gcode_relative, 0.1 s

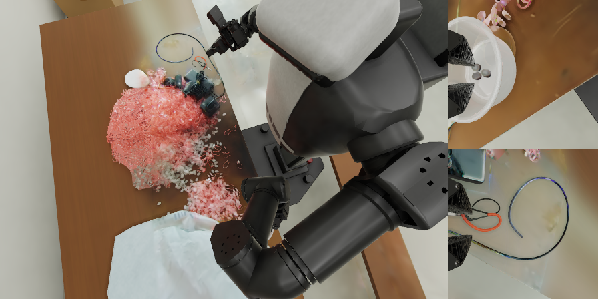R 134 -553 113, 36 -53 -77, -83 -56 0, 25. L 188 299 42, 22 30 -93, -81 59 0, 20. Camera 299 184 943, -9 -27 -96, -95 31 0

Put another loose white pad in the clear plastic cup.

T1 G91 G1 X0.0 Y0.0 Z0.0 A0.0 B0.0 C0.0 S26.3
T2 G91 G1 X-1.7 Y-1.6 Z8.1 A0.0 B0.0 C0.0 S21.2
